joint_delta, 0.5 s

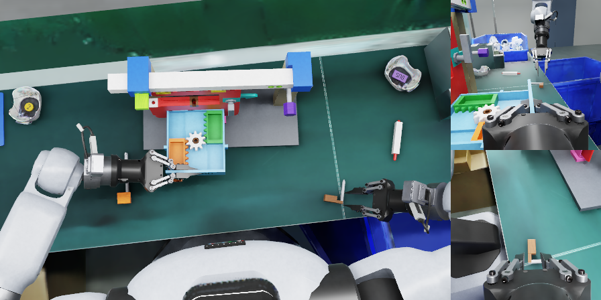R joints -99 -28 -8 117 40 28 -10, 179 -297 48, 15 60 -79, 97 -25 -1, 27. L joints 68 -41 -10 -104 -27 -7 67, 271 41 127, -9 -96 -26, -100 9 1, 6. Camera 120 -3 1273, 17 -2 -99, -11 -99 0

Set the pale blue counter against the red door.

R500500500500500500500501 L514507495481513509479494
